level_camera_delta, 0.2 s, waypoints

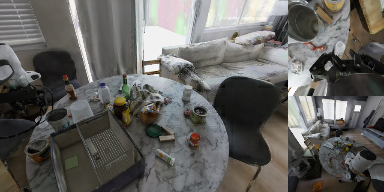R -553 492 534, 0 100 0, -94 0 -34, 64. Camera 584, 0 59 81, 100 0 0

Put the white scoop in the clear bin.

R501523500500500500499
